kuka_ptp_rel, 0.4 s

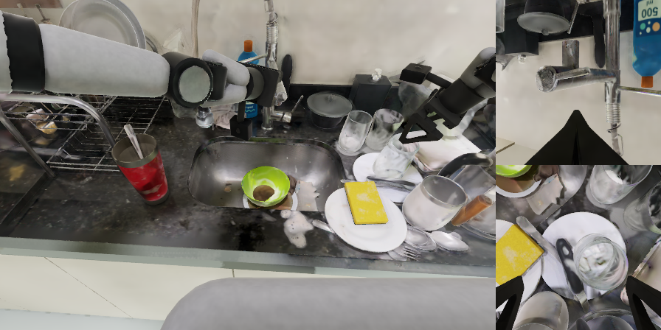R joints -51 78 -41 -114 42 55 -41, 503 -309 186, 28 24 -93, 71 -70 4, 89. L joints -88 49 -92 -110 -86 3 -21, 561 20 266, 80 -44 -42, 48 88 1, 0. Torso joints 699. Base. Camera 62 60 529, 69 1 -72, 0 -100 -1

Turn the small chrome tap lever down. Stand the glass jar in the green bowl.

R: PTP_REL {A1 1.12, A2 0.26, A3 0.57, A4 3.38, A5 -0.55, A6 -1.32, A7 -1.71}
R: GRIP(89.8)
L: PTP_REL {A1 0.00, A2 -0.14, A3 0.03, A4 0.04, A5 0.39, A6 -0.14, A7 0.01}
